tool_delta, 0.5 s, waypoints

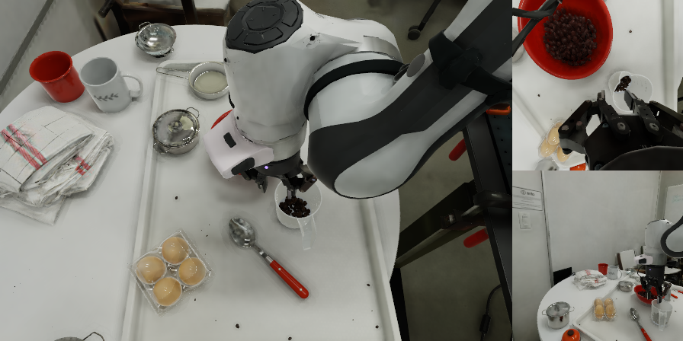R 38 546 242, 8 100 -2, 96 -9 -27, 39. Camera 645, 0 89 45, 100 0 0

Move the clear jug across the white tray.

R500498521500500499501
